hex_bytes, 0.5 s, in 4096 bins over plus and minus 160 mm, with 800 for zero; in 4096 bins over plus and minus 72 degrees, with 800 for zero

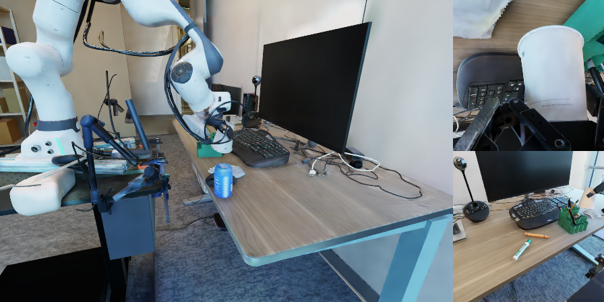R -2 243 884, 36 69 63, -66 -28 69, 70. Camera 372, 0 34 94, 100 -1 0

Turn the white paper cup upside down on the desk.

8058508C97E981768937F
